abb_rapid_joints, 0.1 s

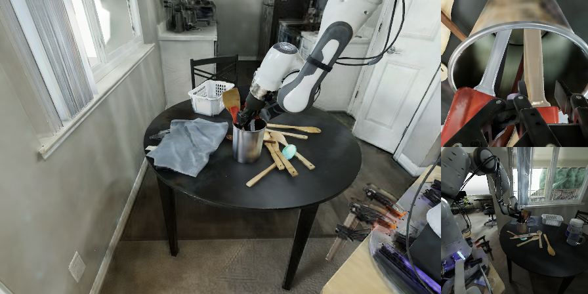R joints -1 38 2 -117 -34 181 30, 674 56 162, 42 2 -91, -9 100 -2, 36. Camera 74 645 616, 65 -51 -56, -61 -79 1
MoveAbsJ [-1.2,38.1,1.8,-117.1,-34.3,180.6,30.3], vmax, fine, tool0;
g_MoveTo 36.0;

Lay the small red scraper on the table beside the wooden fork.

MoveAbsJ [-2.8,39.8,3.5,-115.1,-34.1,179.5,29.1], vmax, fine, tool0;
g_MoveTo 36.2;
